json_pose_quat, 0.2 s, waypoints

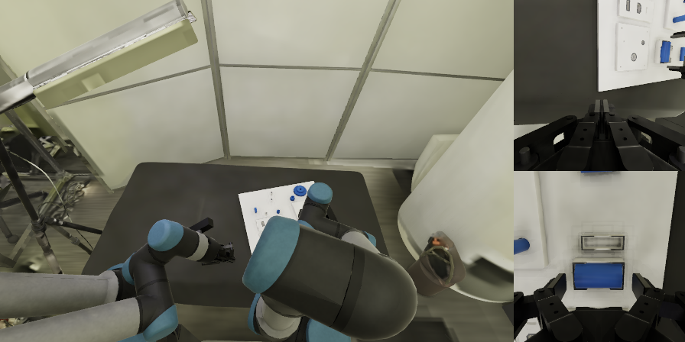R 368 -270 50, 0 0 -100, -98 -21 0, 76. L 232 18 153, 12 -52 -85, 19 -83 53, 1. Camera -89 -55 959, 66 -2 -75, -1 -100 2
{"right": {"position": [0.368, -0.270, 0.050], "rotation": [0.001, -0.779, 0.627, 0.001], "gripper": 0.076}, "left": {"position": [0.232, 0.018, 0.153], "rotation": [0.274, 0.955, 0.108, 0.033], "gripper": 0.001}}

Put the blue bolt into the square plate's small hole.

{"right": {"position": [0.382, -0.272, 0.088], "rotation": [-0.002, -0.779, 0.627, 0.001], "gripper": 0.038}, "left": {"position": [0.231, 0.018, 0.153], "rotation": [0.274, 0.955, 0.108, 0.031], "gripper": 0.000}}
